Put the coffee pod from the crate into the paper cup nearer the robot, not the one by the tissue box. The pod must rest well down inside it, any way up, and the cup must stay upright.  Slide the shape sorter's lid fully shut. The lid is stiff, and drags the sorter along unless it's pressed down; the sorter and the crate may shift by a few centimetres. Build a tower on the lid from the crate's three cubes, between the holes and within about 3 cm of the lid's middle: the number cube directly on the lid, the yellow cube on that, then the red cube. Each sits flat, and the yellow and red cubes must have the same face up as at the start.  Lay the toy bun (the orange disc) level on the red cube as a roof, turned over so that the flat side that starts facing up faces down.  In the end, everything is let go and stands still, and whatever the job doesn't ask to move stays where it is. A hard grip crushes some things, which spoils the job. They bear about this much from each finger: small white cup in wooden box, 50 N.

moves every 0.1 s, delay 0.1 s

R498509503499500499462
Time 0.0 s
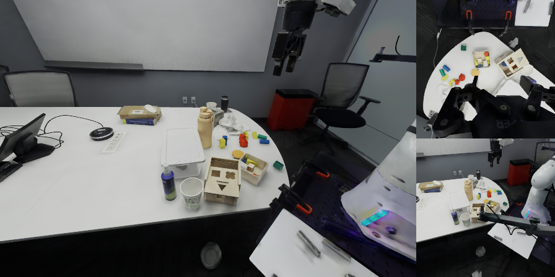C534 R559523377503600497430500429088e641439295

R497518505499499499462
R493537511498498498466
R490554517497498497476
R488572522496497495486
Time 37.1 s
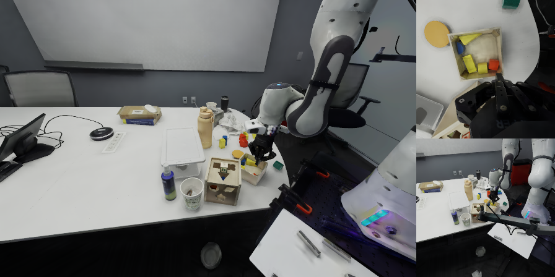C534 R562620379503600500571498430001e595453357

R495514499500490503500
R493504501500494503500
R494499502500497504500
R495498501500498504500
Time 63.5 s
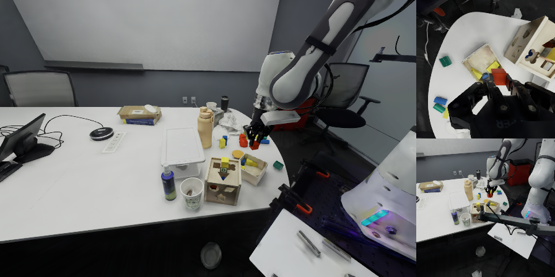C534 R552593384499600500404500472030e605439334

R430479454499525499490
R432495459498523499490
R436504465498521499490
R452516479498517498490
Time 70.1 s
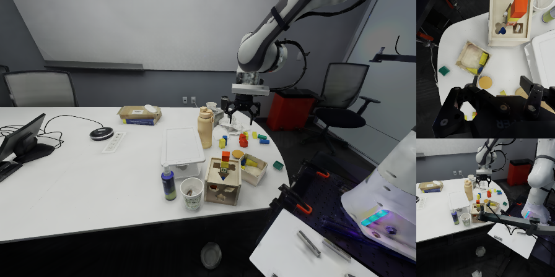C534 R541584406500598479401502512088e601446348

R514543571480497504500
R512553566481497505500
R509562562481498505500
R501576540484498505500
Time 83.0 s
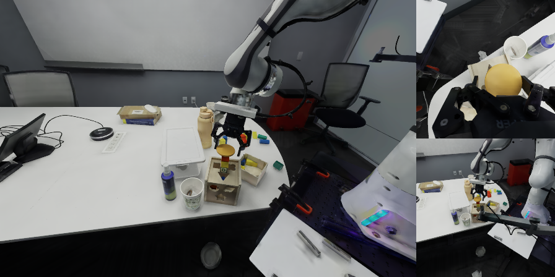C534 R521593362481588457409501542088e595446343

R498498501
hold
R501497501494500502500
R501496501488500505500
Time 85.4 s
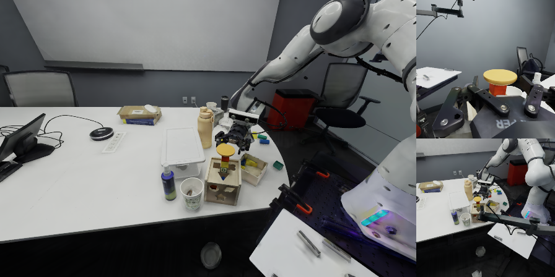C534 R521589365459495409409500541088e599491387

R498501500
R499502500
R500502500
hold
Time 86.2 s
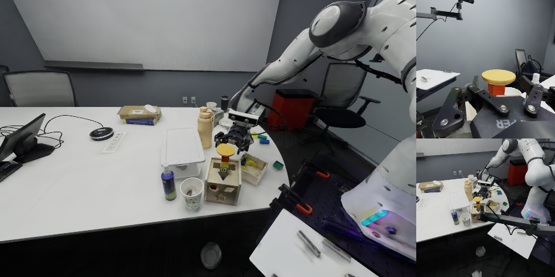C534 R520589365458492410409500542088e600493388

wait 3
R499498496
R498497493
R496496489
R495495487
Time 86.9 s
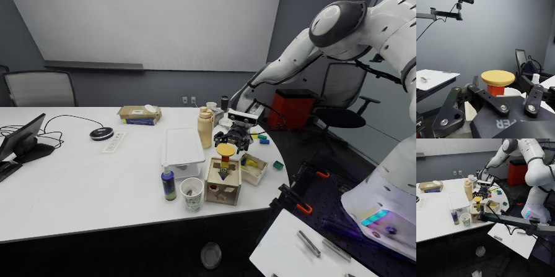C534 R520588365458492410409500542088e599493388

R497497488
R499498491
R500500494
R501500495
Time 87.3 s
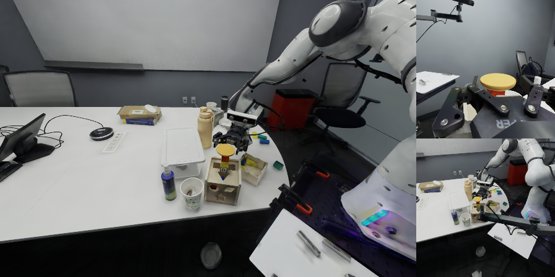C534 R519587363459490409409500542088e599493388

R501500495503500499500
R501500495503500499500
R500501496503500499500
R500501497
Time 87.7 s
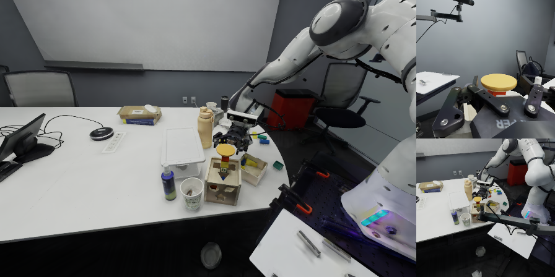C534 R519587363459491409409501541088e599492388

R500501498
hold
R501502500
R501502501
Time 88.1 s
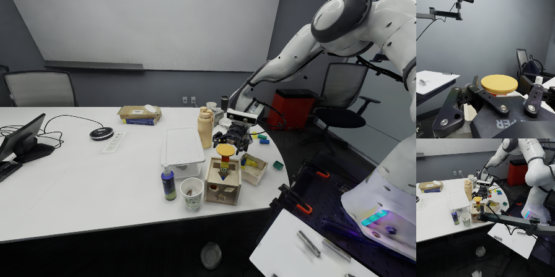C534 R519587362459493409409501541088e599490387

R501502501
hold
hold
hold
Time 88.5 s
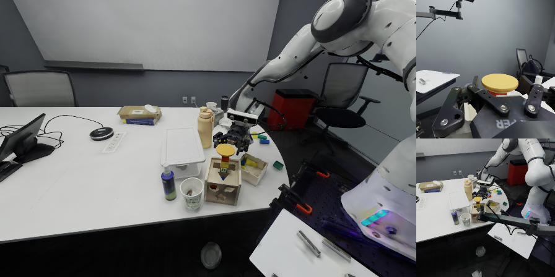C534 R519587362458493409409500542088e599490387

R500500500499500500460
R500500500499500500460
R500500501499500500460
R500500500499500500460
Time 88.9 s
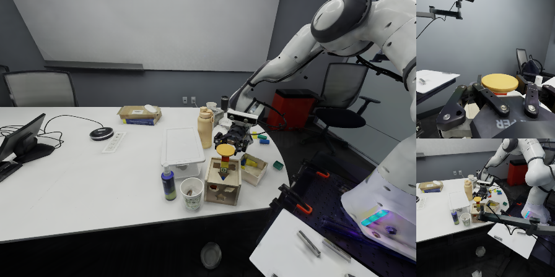C534 R519587362458493409409500542073e598490387

R500500500499500500460
R500500500499500500460
R500500500499500500460
hold
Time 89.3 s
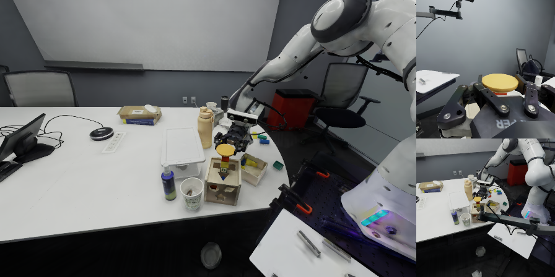C534 R519587362458493409409500542072e599490387

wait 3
R500491501500500501490
R500482501501500502490
R500475501507501514490
R501470501514501526490
R501468500522502540490
R503469499527503549490
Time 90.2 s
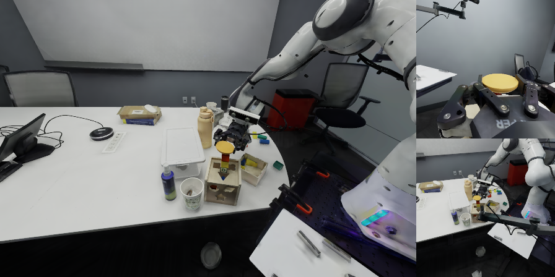C534 R518583362459492409411483542072e599488386

R505473498531503556490
R507479497533503558490
R508485496535503560490
R507490496536502561490
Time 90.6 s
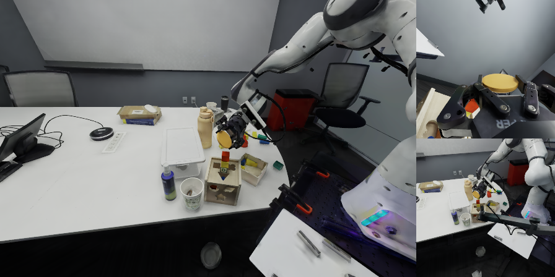C534 R517575363458493410440428534072e604484386

R507494496536501561490
R506497497537501561490
R506499497537500561490
R505500498537500561490
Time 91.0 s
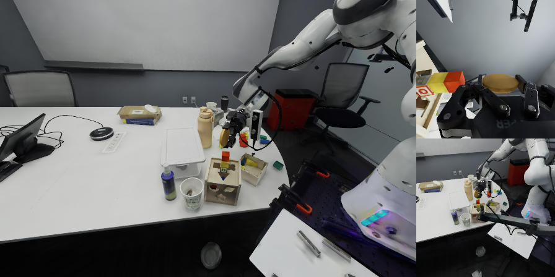C534 R518574362458496409498400505072e609482386

R505508498537499562490
R505515499536499563490
R504522499535498563490
R503526499534497563490
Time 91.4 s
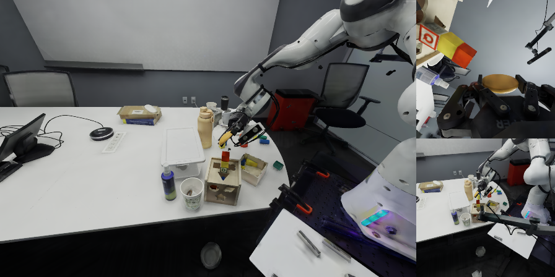C534 R519576362459502409556422473072e614483387

R501525500531497558490
R499522501528498553490
R498516503522498542490
R498512505518499533490
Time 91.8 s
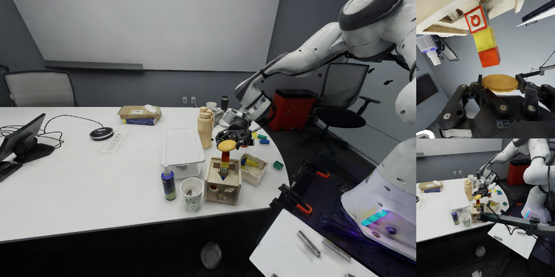C534 R520583360459504409587473459072e618489390

R498506506513499521490
R497503507509500513490
R497500507507500508490
R497500507506500505490
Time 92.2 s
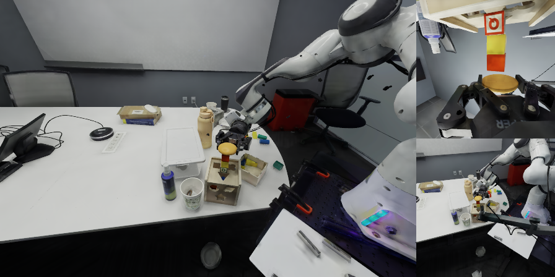C534 R520586360458504409590494458072e621492391

R498500507506499504490
R498500507505499503490
R498499506504500503490
R499500504502500502490
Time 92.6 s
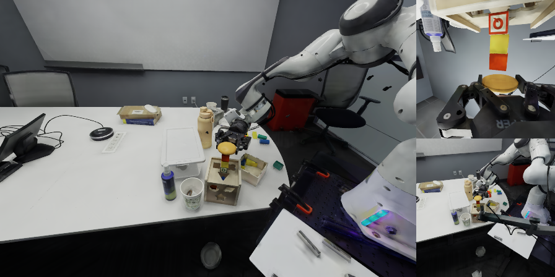C534 R520586361458506409591498458072e621492391

hold
hold
hold
hold
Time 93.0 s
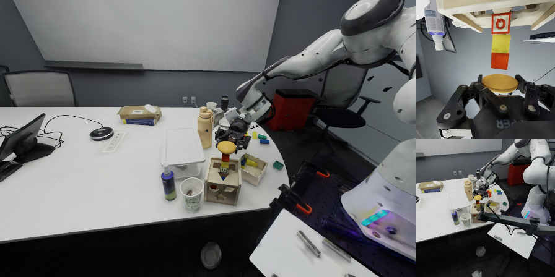C534 R520586362458507409591500458072e622493392

hold
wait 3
R500504500
R500508500
R500512500
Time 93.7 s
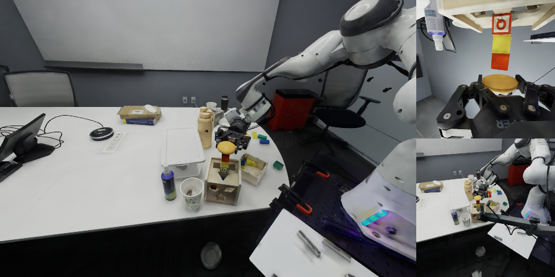C534 R519586362458506409591500458072e622493392

R500516499
R500518499
R501519499
R501515499
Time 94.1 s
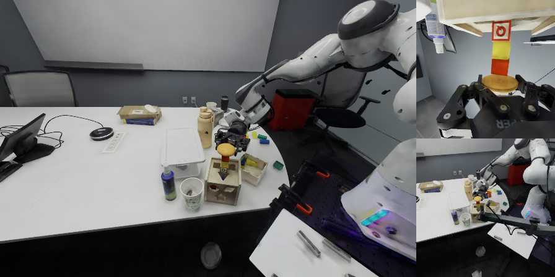C534 R519589361458506409591500458072e622496392

R500511499
R500507500
R501506500
R501505500
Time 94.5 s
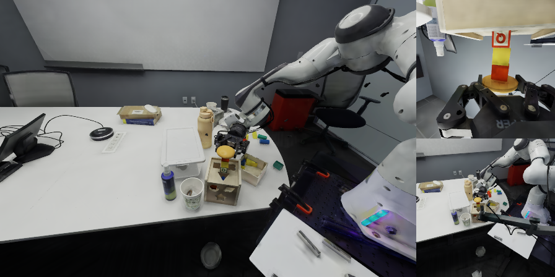C534 R519591361458506410591500458072e622498393

R502505499
R502504499
R501502499
R501502500
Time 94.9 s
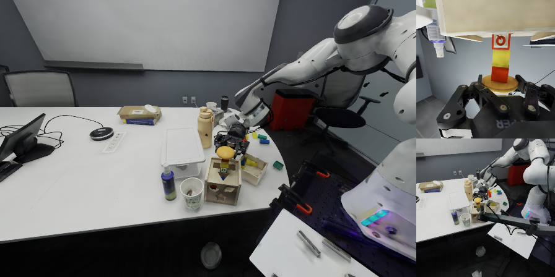C534 R519592361458506409591500458072e621498393

R502501501
R502501501
R502501501
hold
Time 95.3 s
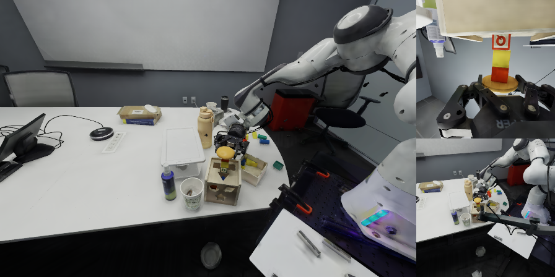C534 R519592361458506409591500458072e621498393

hold
R501501500501500499517
R500501500501501499517
R500501500501501500517
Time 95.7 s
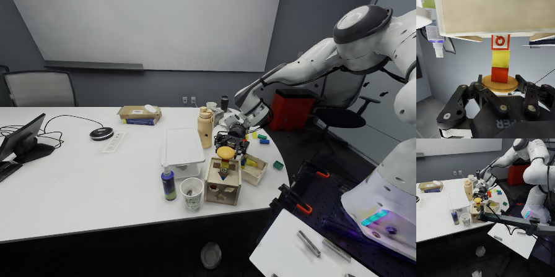C534 R520592361459506409591500459076e621498393

R499498500500501500509
R497495499
R497494499
R497494499
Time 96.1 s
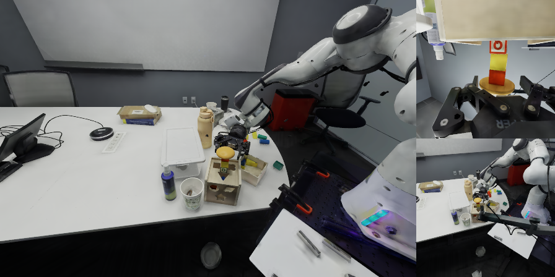C534 R520593362459507409591500458088e620498393

R497495499
R498496498
R499497498
R500498498
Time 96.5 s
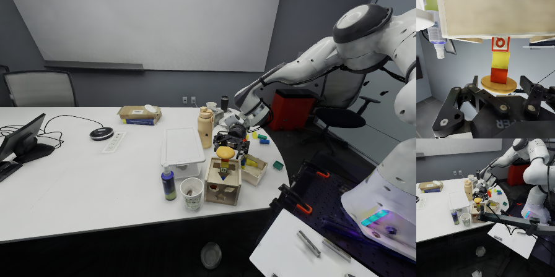C534 R519592362458507409591500458088e620497393

R504498506
R508497515
R513495526
R517492535
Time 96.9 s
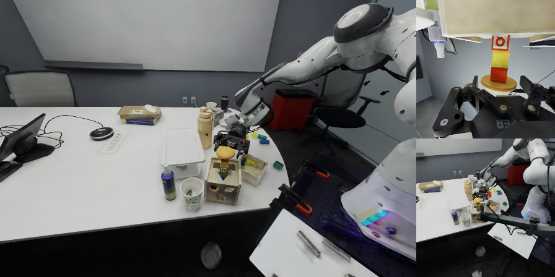C534 R520592363458507410590500457088e621497393

R522486543
R526482546
R524483540499497499500
R522486532500496498500
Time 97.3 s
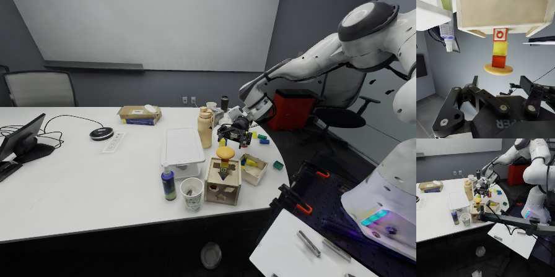C534 R524587374455506411589501455088e624496392

R516494519500496498500
R512500509500496498500
R510503503499496498500
R510505500499496498500
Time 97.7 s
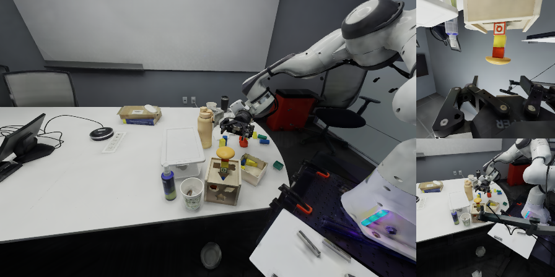C534 R526583380455507411589501455088e626494392

R509505501499496498500
R509505501499496499500
R507505502500497499500
R503504502
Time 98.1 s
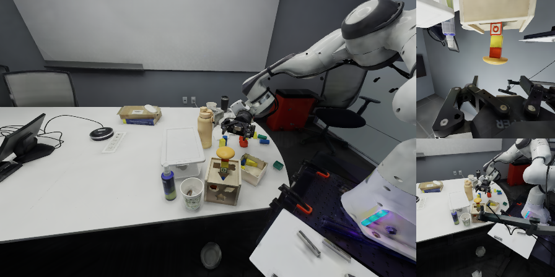C534 R528583380457507410590500457088e626494392

R500504501
R498502500
R498502500
hold
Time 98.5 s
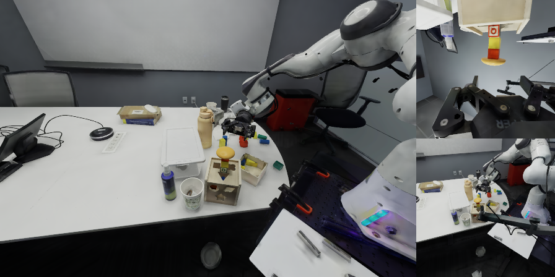C534 R529584381458508409591500458088e625495392

hold
hold
hold
hold
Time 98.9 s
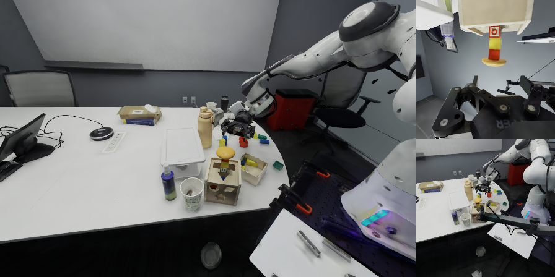C534 R528585381458507409591500458088e625496392

hold
hold
hold
hold
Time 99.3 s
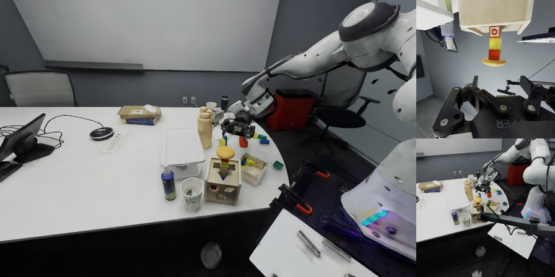C534 R528585381458507409591500458088e625496392

hold
hold
hold
hold
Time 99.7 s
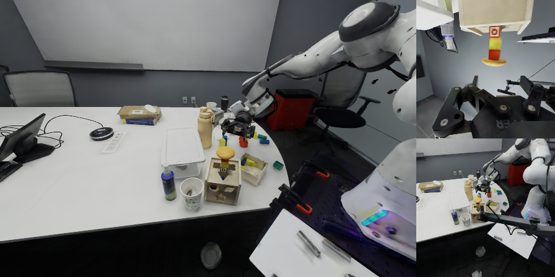C534 R528585381458507409591500458088e625496392

hold
hold
hold
hold
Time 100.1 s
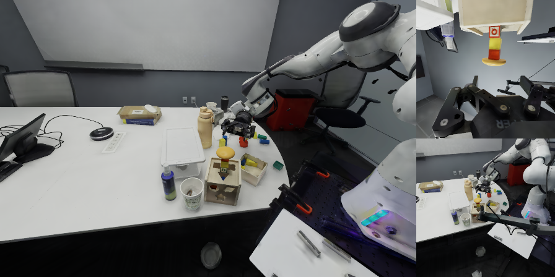C534 R528585381458507410591500458088e625496392

done
